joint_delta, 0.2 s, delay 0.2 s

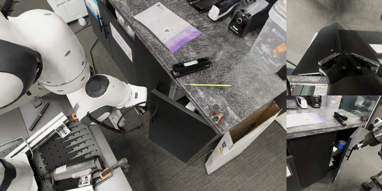R joints 4 36 3 -142 5 206 -5, 544 56 -89, 45 4 -89, -10 99 -1, 0. Camera 367 -263 706, 22 39 -89, 87 -49 0

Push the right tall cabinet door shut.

R434506497509477513517500
